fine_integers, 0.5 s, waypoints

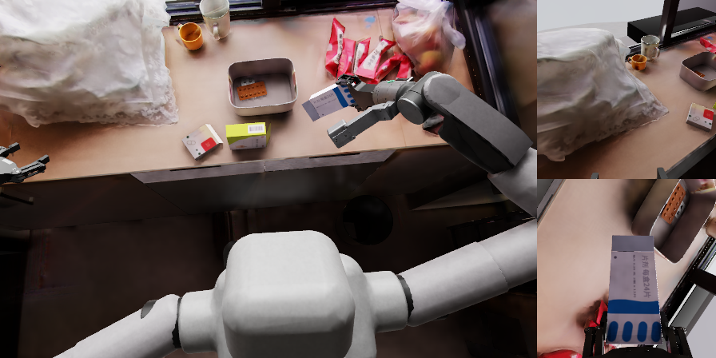R 471 -201 168, 54 24 -80, 63 52 58, 58. L 365 527 223, 70 -40 -59, -49 -87 1, 70. Camera 75 34 906, 26 -3 -97, -10 -99 0
47119,-20122,16795,11979,23761,6805,5819,36485,52742,22290,25243,-6537,12683,7040

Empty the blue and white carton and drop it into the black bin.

38334,-30376,12182,10830,24846,6650,5568,36485,52742,22290,25243,-6537,12683,7040
